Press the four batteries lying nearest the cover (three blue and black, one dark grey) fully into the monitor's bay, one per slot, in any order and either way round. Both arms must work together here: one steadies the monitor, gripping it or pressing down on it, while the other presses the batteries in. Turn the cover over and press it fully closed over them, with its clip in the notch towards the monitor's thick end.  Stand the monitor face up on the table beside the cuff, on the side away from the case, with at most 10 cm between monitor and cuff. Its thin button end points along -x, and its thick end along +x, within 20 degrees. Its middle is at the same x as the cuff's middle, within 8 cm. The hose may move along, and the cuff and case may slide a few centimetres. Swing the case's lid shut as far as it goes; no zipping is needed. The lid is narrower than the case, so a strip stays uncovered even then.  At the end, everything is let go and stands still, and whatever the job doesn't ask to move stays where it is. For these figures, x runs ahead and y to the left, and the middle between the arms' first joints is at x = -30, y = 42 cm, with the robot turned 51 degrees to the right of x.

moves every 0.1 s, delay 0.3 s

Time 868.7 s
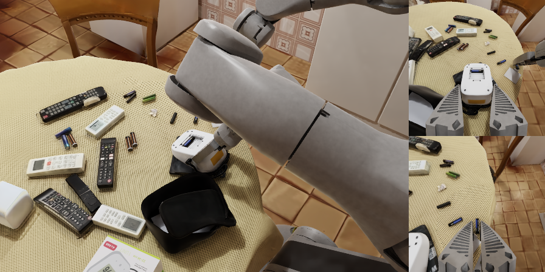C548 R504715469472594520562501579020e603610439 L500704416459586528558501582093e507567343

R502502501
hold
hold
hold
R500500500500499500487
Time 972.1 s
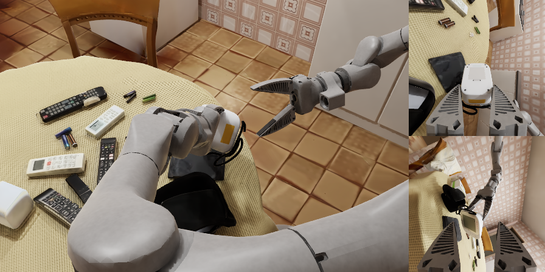C548 R530676423410501457483407533119e657622434 L505681413527568568529427562092e483575285

L504500493509501483490
L505498494509501483490
L505496496509501484490
L505497496509501484490
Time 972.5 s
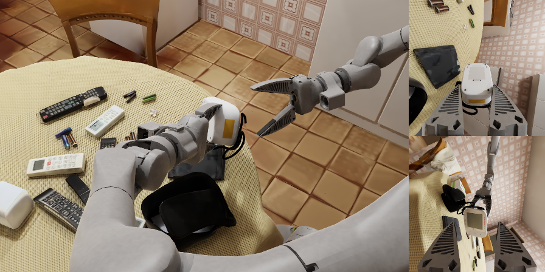C548 R530676423410501457483407533119e657622434 L506677412542549576511414550092e483583284

L505498497509501485490
L506499497508502487490
L505500498505501491490
L504499500503501494490
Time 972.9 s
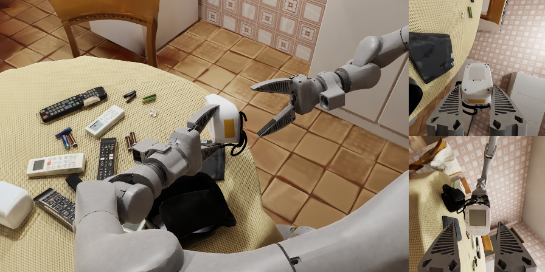C548 R530676423410501457483407533119e657622434 L507675411551528581492408537092e483592290

L502498501502500497490
L501497502e501505499
L500497501
L500498500
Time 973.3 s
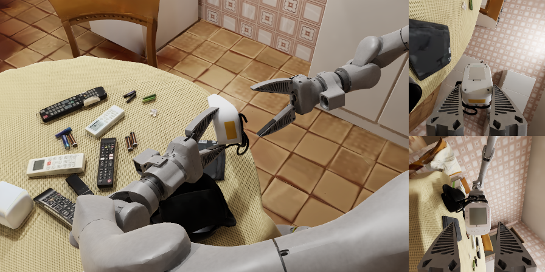C548 R530676423410501457483407533119e657622434 L508675410555517582482407531092e484600296

L501498500
L500497501
L499497501
L499497501
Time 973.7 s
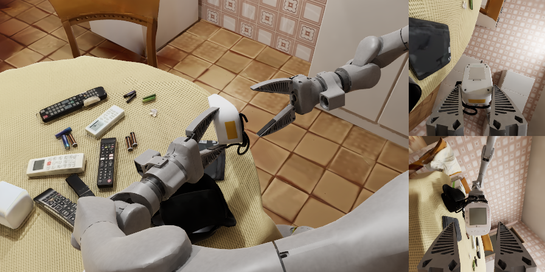C548 R530676423410501457483407533119e657622434 L508675410555516582481407531092e484600295

hold
hold
hold
hold
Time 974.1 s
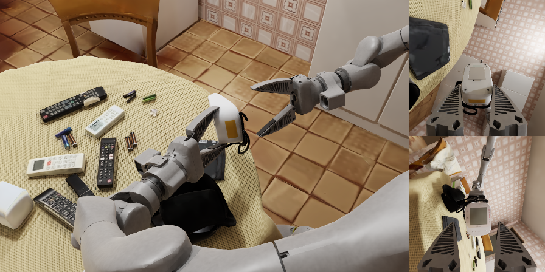C548 R530676423410501457483407533119e657623434 L508675410555516582481407531092e484600295

hold
R490499498501499500500
R481498497501498499500
R472495497502498500500
R471494496502497500500
R474494497
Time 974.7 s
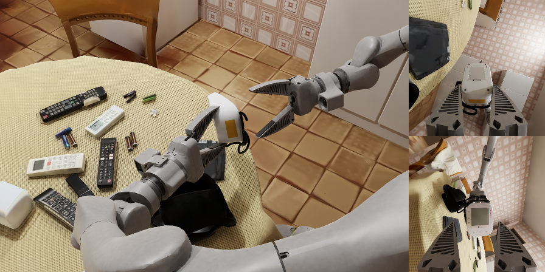C548 R528677423410502456482407532119e656623434 L508674410555516582481407531092e484600295

R483494499501499500500
R487496498
R487497498
R487497497
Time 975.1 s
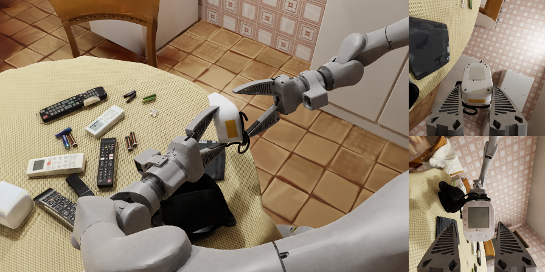C548 R518676421412504453480407530119e650625436 L508674410555516582481407531092e484600295

R489497497
R491498498501499501500
R493498498
R494498498
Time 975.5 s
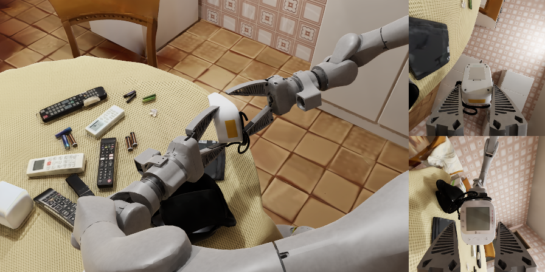C548 R514676419412505453479407529119e647625436 L508674410555516582481407531092e484600295

R494498498
R493498499
R494497501e500504498
R496497501500501500460e501503498
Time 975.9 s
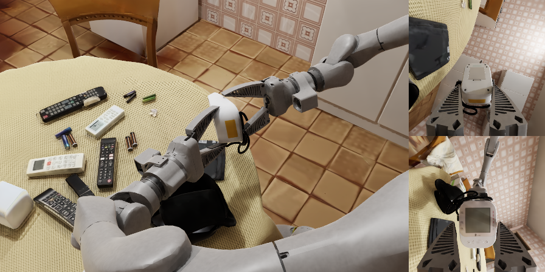C548 R512676418412504452480406529119e646626436 L508674410555516582481407531092e484600295

R501503497499500499460
R501501498499500500460
R501500499499500500460
R501500499500500500460
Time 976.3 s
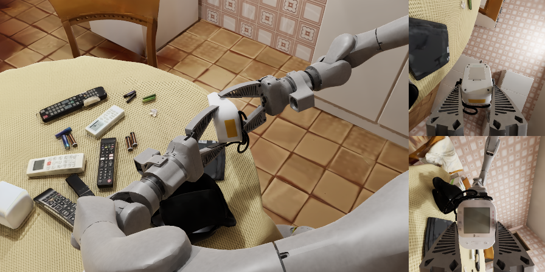C548 R510675418412505453480406528110e645627435 L508674410555516582481407530092e484600295

hold
hold
hold
hold
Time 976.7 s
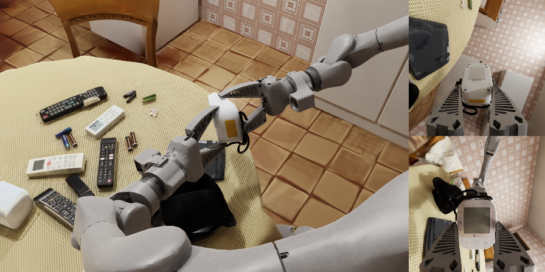C548 R510675418412505453480406528110e645627435 L508674410555516582481407531092e484600295

L500501500500501500529
L500501500500501500529
L500501500500500500526
L501502499499500500505
L500502499
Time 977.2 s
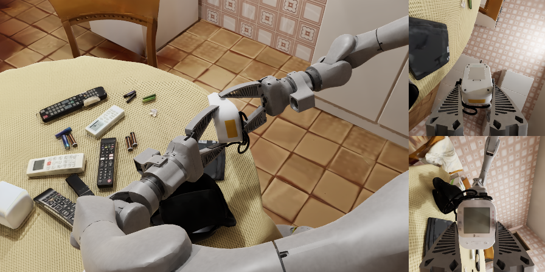C548 R510675418412504452480406528110e645627435 L508674410555515582481407530104e484601296

hold
hold
L497499497
L495498494
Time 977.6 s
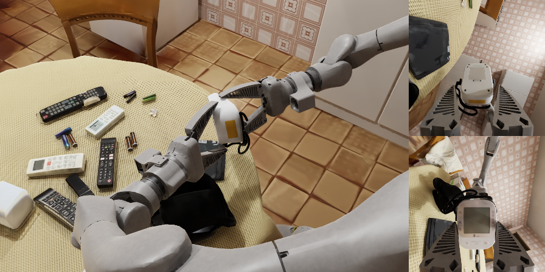C548 R511675418412504452480406528110e646627435 L509675410555516582481407531119e484601295

L490496486
L487493479
R500500502499500499490 L483487476
R501500503499501499490 L482483475
R500499507497503496490 L486485481
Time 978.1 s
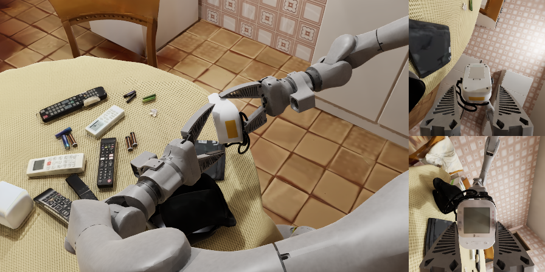C548 R511675418412505452480406528110e646627435 L506673406555516582480407531119e484600293

R499501510496506493490 L490489487
R495501514496508490490 L496494493
R492502517494510487490 L499497497
R491502518494511486490
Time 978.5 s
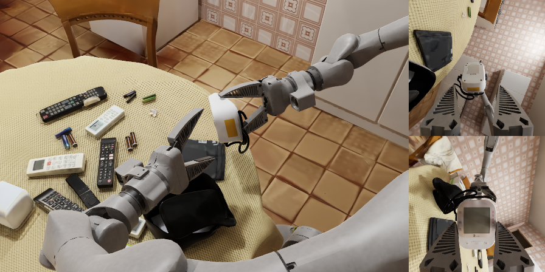C548 R511676420411507455476408532110e648625436 L500668398555516582480407531119e483596288

R491502517494511486490
R490502517494511486490 Le499496505
R490503517494510486490 Le499495506
R490504517493510486490 L500497503
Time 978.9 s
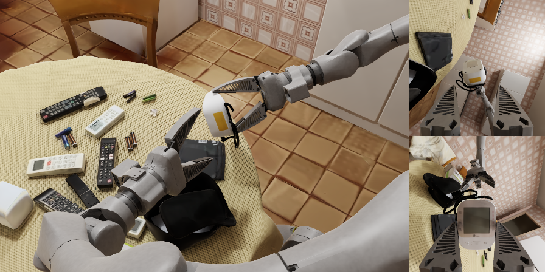C548 R507678426408521467465417544110e655619437 L499667397555516582480407531119e483595287

R489505517493511486490
R489505516494511486490 L501502500
R488504516494510486490
R487504516494510487490
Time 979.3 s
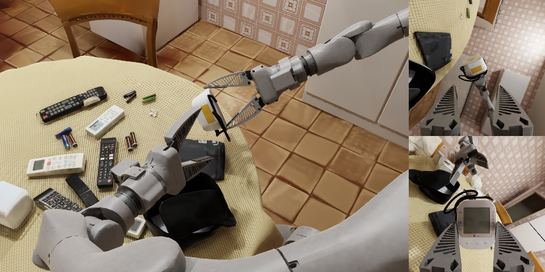C548 R503682433410538478457431558110e657614438 L499666397555516582481407531119e483594288

R487505514494510487490
R487506513493510486490
R486505513493510486490
R485506514494510487490e464504506 Le499496506
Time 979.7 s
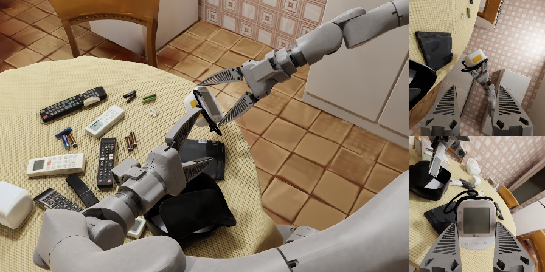C548 R500686440417555488454446571110e652612440 L499667397555516582481407531119e483594289

R486507514494510487490e460505504 Le499495506
R490515510492510485490 L499495503
R489514511492510485490
R483507514494511487490 L500503498
